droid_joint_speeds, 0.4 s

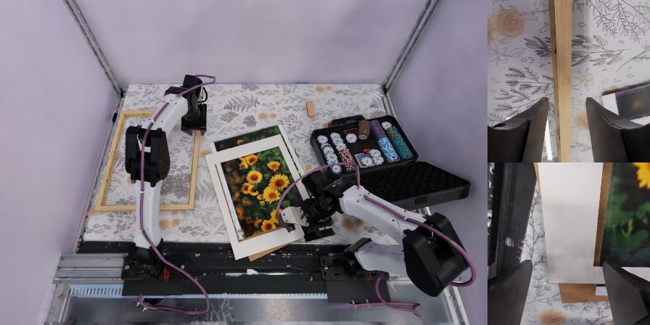R joints 34 69 34 -51 -20 -73, 127 -189 30, -12 31 -94, 95 31 -2, 74. L joints -12 132 113 -52 -4 -12, 488 212 52, 34 1 -94, 1 -100 0, 39. Camera -176 8 954, 50 2 -86, 1 -100 -2

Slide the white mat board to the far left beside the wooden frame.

[0.01, -0.01, -0.07, 0.06, 0.00, 0.02, 0.17, 0.01, 0.02, -0.12, 0.13, 0.00, 0.01, 0.54]
